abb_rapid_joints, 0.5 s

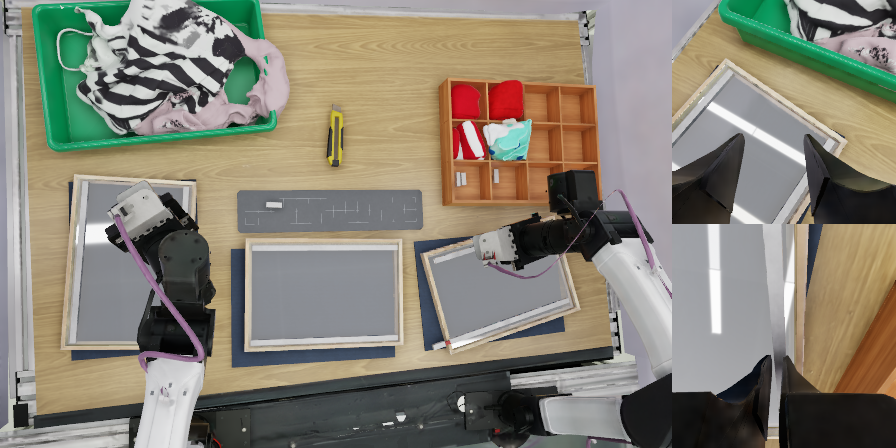R joints 0 105 72 -59 -16 -105, 326 -289 32, -6 28 -96, 97 25 1, 9. L joints -5 80 38 13 -34 -18, 380 357 113, 76 50 -41, 55 -84 0, 47. Camera 304 199 864, 7 -18 -98, -2 -98 18
T_ROB_R: MoveAbsJ [0.3,105.5,72.2,-59.1,-15.9,-105.1], vmax, fine, tool0;
T_ROB_R: g_MoveTo 9.0;
T_ROB_L: MoveAbsJ [-5.3,80.4,37.9,13.2,-33.9,-18.3], vmax, fine, tool0;
T_ROB_L: g_MoveTo 47.0;

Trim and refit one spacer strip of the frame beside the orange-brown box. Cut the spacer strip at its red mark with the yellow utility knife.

T_ROB_R: MoveAbsJ [1.7,105.9,71.4,-57.4,-14.5,-103.5], vmax, fine, tool0;
T_ROB_R: g_MoveTo 0.0;
T_ROB_L: g_MoveTo 47.6;
